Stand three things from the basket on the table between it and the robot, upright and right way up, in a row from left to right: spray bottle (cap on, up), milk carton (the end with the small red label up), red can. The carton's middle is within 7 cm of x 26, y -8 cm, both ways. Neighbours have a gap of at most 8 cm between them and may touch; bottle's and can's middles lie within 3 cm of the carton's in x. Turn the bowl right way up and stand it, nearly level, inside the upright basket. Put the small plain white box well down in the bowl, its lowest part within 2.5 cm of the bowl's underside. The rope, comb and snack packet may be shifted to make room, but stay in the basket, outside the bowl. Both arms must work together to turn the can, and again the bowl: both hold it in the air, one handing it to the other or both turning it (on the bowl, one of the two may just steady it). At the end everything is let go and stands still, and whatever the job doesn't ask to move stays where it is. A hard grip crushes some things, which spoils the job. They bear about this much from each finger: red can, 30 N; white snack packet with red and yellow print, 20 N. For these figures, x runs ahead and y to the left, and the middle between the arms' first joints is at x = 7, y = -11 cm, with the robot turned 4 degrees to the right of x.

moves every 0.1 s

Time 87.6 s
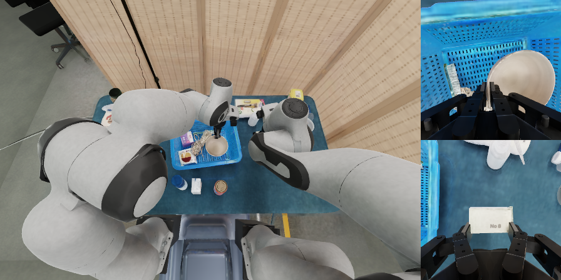C567 R567675331508598517597489520053e563548225 L511695341497598480501480402006e458565272

L500498499
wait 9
L499506499
L499511499
L499518499500500501494
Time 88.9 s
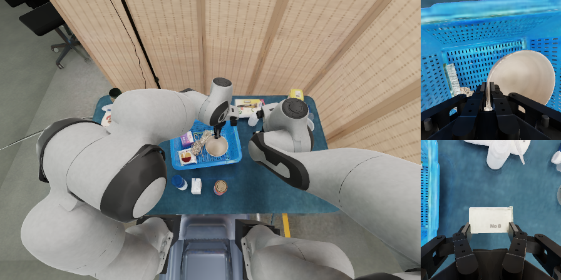C567 R567675331508598517597489520053e563548225 L511695340497598479501479402006e458565272

L500524500
L501527502
L503528503
L504524505
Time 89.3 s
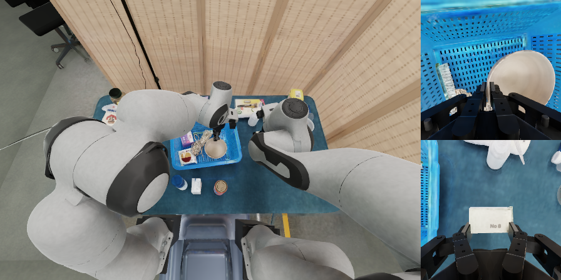C567 R567675331508598517597489520053e563548225 L510700339496597478501478403006e459567273

L504519507
L504514507
L504510508
L504509508503499499516
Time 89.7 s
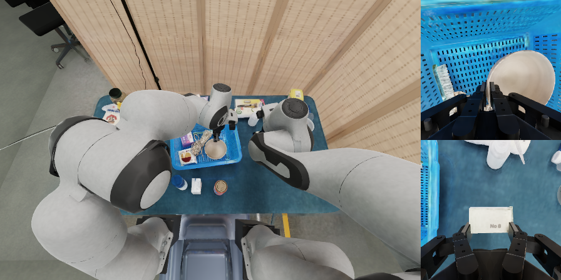C567 R567675331508598517597489520053e563548225 L510702339496597477501477403006e459568275

L504508508503499499516
L504508508503499499516
L503508506502499500507
L502507504
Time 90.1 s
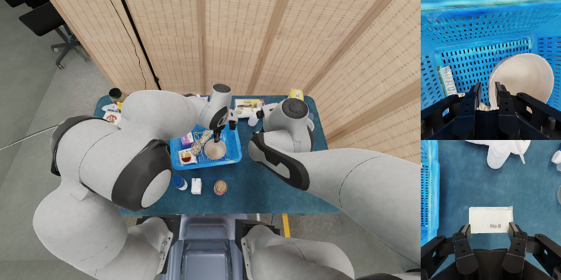C567 R567675331508598517597489520053e563548225 L511703340497598479501479402022e459568275

L501505502
L502496503
L502487505
L503468508
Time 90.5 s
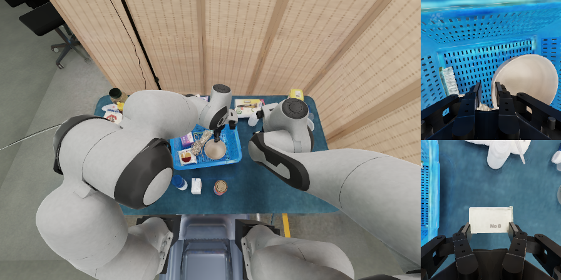C567 R566675331508598517597489520053e563548225 L511703342497598480502480402022e459569275

L502451509
L498436507
L495425505
L485426497499501501504
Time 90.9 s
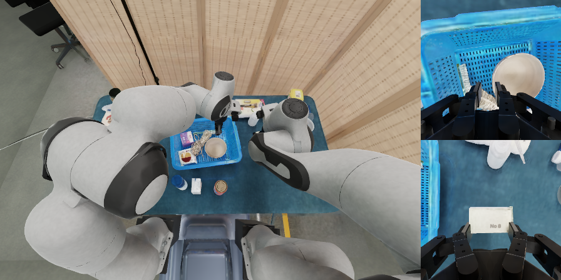C567 R566675331508598517597489520053e563548225 L512689347497598482502482402023e458565272

L477432490
L462443479499501500511
L450453470500501499507
R493501500 L437462459501501498514
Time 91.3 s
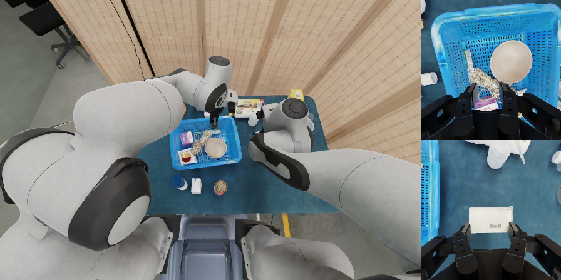C567 R566675331508598517597489520053e563548225 L504673347495599485503485401035e453558262

R487501500 L428467450501502498508
R468503498 L425469446502502498515
R452504496 L425470445503502497509
R439506495 L427471445505502496516
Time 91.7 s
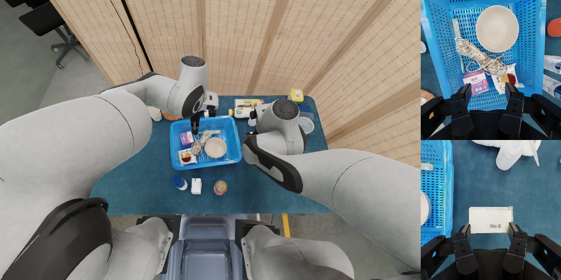C567 R557675330507598517597489520053e562548225 L483665337494599487503487401052e445551246

R433507494 L429472446505502496509
R432507495 L430473446506502496515
R433508496499500499490 L431473447506502496508
R434510498 L431474447506502496515
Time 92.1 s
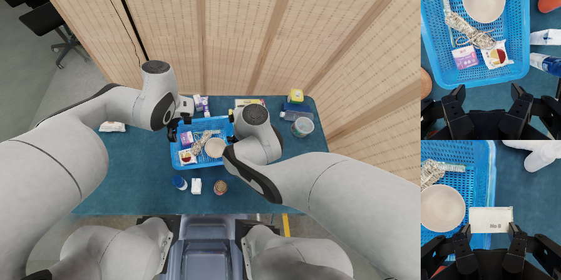C567 R536676327507598517597490520053e558548225 L463658327496600492503492400069e438548225

R433511501 L430475448507502497509
R438515504 L435478450506503498513
R443519506 L442480451505503498506
R458529508 L458486457503503499506
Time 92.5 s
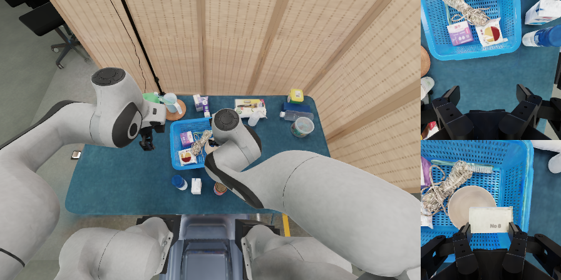C567 R518678324507598517597489520053e555549229 L444651319498600499504499400083e433550206

R470538510 L471490464501503499500
R483543511 L484496472500504499500
R489546513 L493500478498504500500
R492539513 L497502482498504500500
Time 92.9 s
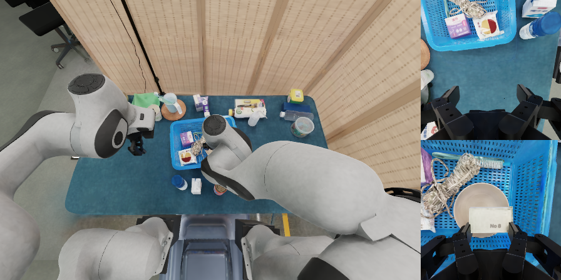C567 R513688323510598516597487520053e552551237 L439648315498600502504502400085e432553198

R494531513 L498503484497503500500
R494520514 L498503484497503500500
R494512514 L498502485497503500500
R494507513 L498502487498502499500
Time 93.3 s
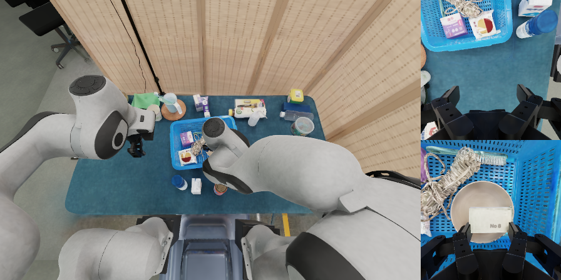C567 R513693324510598515597487519053e551553243 L438649313498600500502500400085e432553197

R495505512 L499500490
R495506511 L499499494
R496506510 L501499497
R498506507
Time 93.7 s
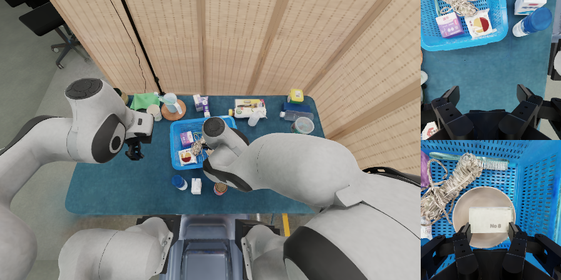C567 R512694326508598516597489520053e550553244 L437649310498600499501500400085e432554195

R499504504 L503500501
R500502502 L503501502
L502501502
R501498500 L501501502
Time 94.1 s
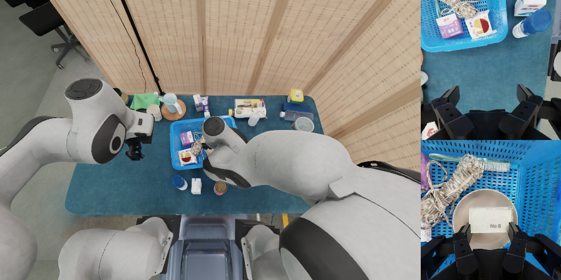C567 R512695327508598516597489520053e550554246 L438649310499600500501500400085e432554194

R501497499 L500501502
R501498499 L500501502
R501498499 L500501502
R501498498 L500501502
R501498498 L500500502
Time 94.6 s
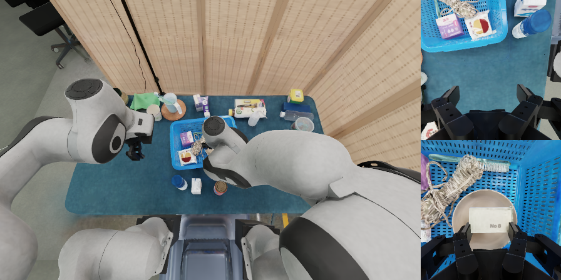C567 R512695327508598516597489520053e550554246 L438649310499600499501499400085e432554195

R500498498 L500500502
R500498498 L500499502
R500498498 L500498503
R500498498 L500498503
R501498498 L500499502
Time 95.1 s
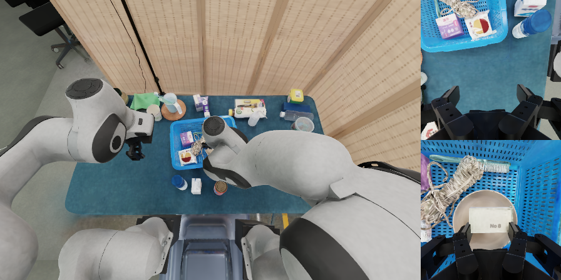C567 R512695327508598517597489520053e550554246 L438649310499600499501499400085e432554195

R501499498
R502500498
R502500497
R501501497
R501500498
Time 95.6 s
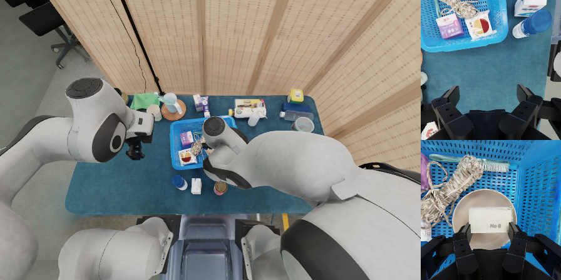C567 R512694327508598516597489520053e550554246 L438649310499600499501499400085e432554195

hold
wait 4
R500509500
R499518500
R499526500
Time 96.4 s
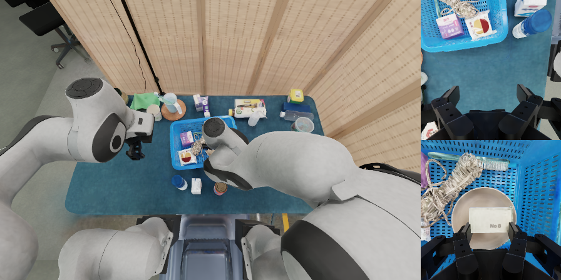C567 R512695326509598517597488520053e550554246 L438649310499600499501499400085e432554195

R498532501
R497532502
R496530503
R495523504
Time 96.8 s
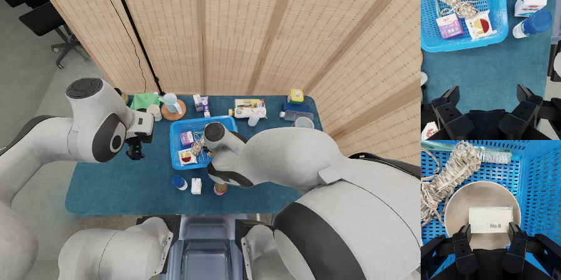C567 R513702325509598516597488520053e549556251 L438649310499600499501499400085e432554195

R494517506
R493512507
R493509508
R493507508500499501514
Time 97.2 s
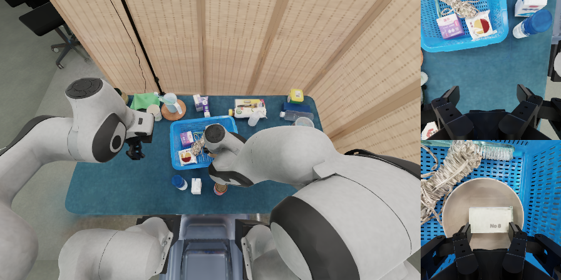C567 R513704324508598516597488520053e549557252 L438649311499600499501499400085e432554195

R493507508500499500509
R494507508500499500509
R494507507
R496498505
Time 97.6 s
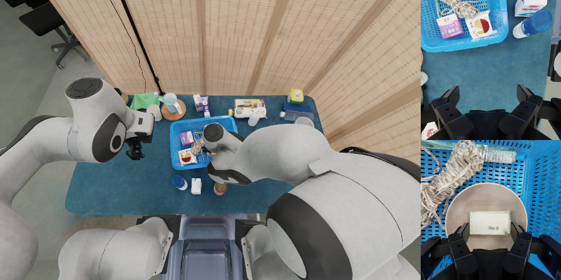C567 R512705326508598516597488520062e548557253 L438649311499600499501499400085e432554195

R498488503
R500463501
R501442499
R509424494
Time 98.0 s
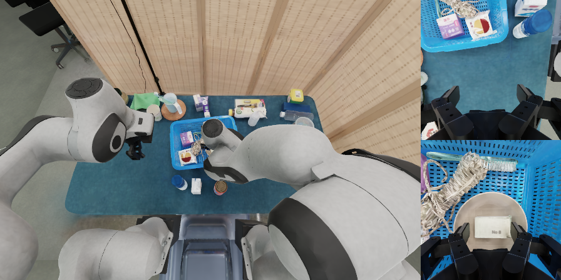C567 R510699328507598516598490519062e549556250 L438649311499600499501499400085e432554195

R519413490
R536415483499499498505
R550423476499499498505
R564434469499499498508
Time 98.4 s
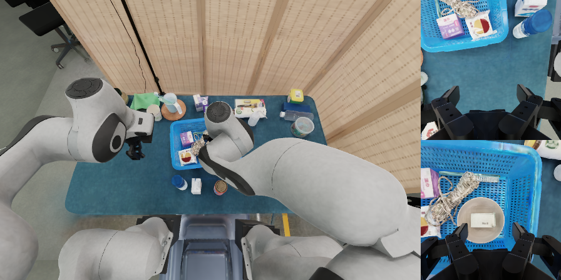C567 R515676330507598517598490519067e554550232 L438649311499600499501499400085e432554195

R573443464
R578448462498499499509
R578450461498499499505
R576450460498499500508
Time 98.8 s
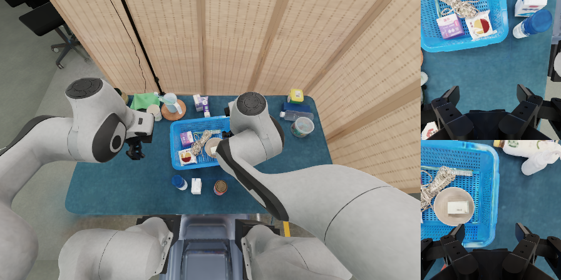C567 R536660325509598517597488519077e561548213 L438649311499600499501499400085e432554195

R573451460
R565455461499498501507
R558459462
R543470466499498501505
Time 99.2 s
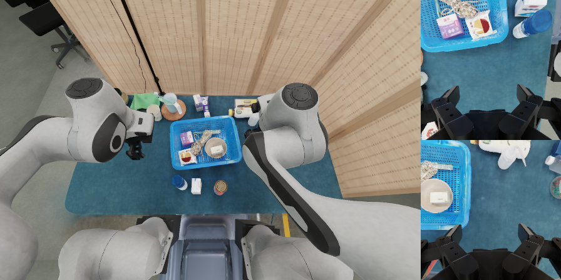C567 R556646320508598517598489518084e566551197 L438649311499600499501499400085e432554195

R531480470
R517491475
R509499479497498499500
R504503482497498499500
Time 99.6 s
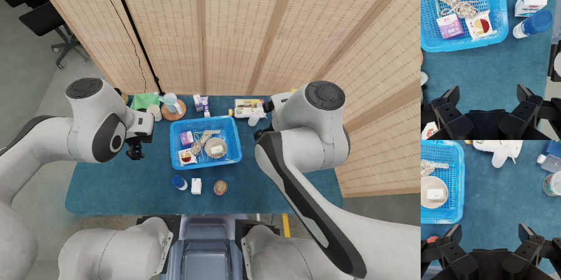C567 R561642317507598518598489518085e567552190 L438649311499600499501499400085e432554195

R504504483497498499500
R503503483497498499500
R503503484497498499500
R503501486
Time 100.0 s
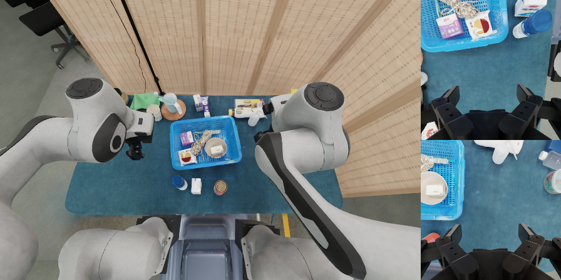C567 R561643315508598516597489520085e567553190 L438649311499600499501499400085e432554195

R502500490
R501499493
R499499497
R498499499
